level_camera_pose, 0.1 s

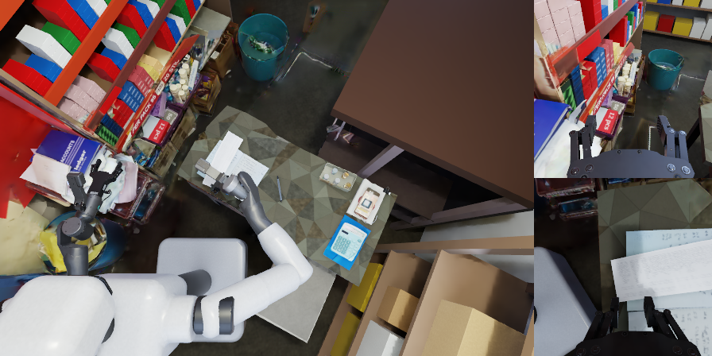R -213 1152 274, -44 85 28, 54 -1 84, 30. L -592 1033 318, 13 26 96, 99 -1 -13, 72. Camera 1225, 0 97 24, 100 0 0
R447788318456585528554499584030 L352758329513526596599499487072

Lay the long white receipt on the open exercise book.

R442789319456586526549499587030
